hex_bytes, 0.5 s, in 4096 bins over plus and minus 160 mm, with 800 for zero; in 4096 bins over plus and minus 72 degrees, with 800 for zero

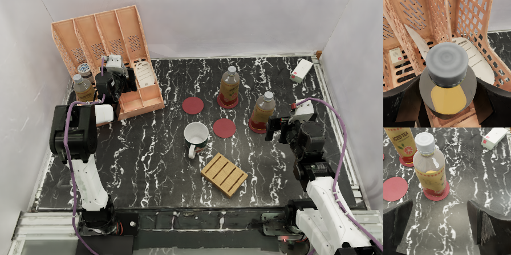R 278 776 475, -9 29 95, 100 0 10, 91. L -296 818 733, 9 19 98, 100 0 -10, 69. Camera 938, -3 86 51, 100 3 0

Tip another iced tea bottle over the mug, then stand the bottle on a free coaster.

800800800800800800000B6E80A74680F7D37FAB2F
